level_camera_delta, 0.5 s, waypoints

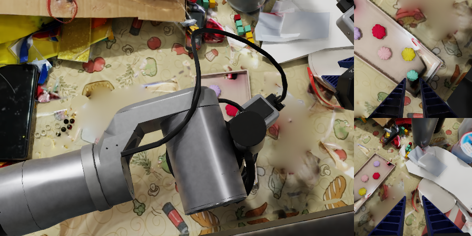R 230 724 301, -38 82 44, 75 0 66, 33. L 62 806 173, 18 97 16, 66 0 -75, 27. Camera 827, 0 95 30, 100 0 0

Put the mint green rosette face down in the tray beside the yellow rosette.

R500500500500500500501 L471447491501500499512
